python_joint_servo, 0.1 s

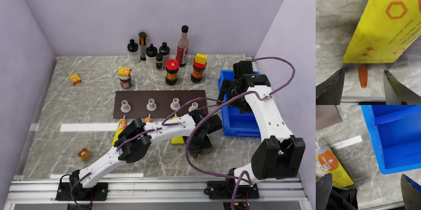R joints 0 83 76 -62 7 20, 296 -306 170, 36 -10 -93, -34 -94 -2, 80. L joints -68 145 127 -68 0 -85, 156 -180 15, 2 -8 -100, 28 -96 9, 48. Camera -181 1 957, 53 -1 -85, -1 -100 0
right.servo_j([0.001, 1.451, 1.318, -1.085, 0.114, 0.342])
right.gripper.move(0.080)
left.servo_j([-1.184, 2.523, 2.220, -1.192, 0.008, -1.477])
left.gripper.move(0.048)

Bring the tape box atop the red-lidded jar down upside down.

right.servo_j([0.063, 1.460, 1.266, -0.827, 0.225, 0.393])
left.servo_j([-1.184, 2.520, 2.269, -1.260, 0.012, -1.478])
